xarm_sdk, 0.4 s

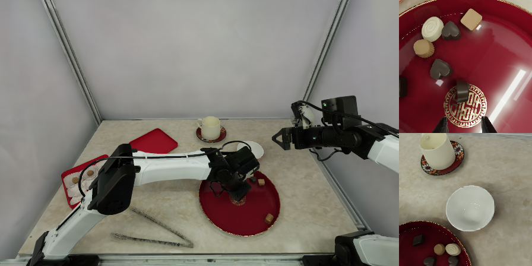R 323 -294 237, 69 37 -62, 34 -92 -17, 90. L 234 -140 66, 29 -39 -87, -80 -60 0, 29. Camera -166 0 666, 77 0 -64, 0 -100 -1
right.set_servo_cartesian([322.7, -293.6, 237.2, -164.3, -50.2, 8.2])
right.set_gripper_position(850)
left.set_servo_cartesian([233.5, -140.3, 65.6, -180.0, -29.4, -53.2])
left.set_gripper_position(277)

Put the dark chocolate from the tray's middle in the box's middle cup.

right.set_servo_cartesian([322.6, -293.4, 237.3, -164.2, -50.2, 8.2])
left.set_servo_cartesian([245.6, -152.1, 35.0, -180.0, -29.3, -53.2])
left.set_gripper_position(270)
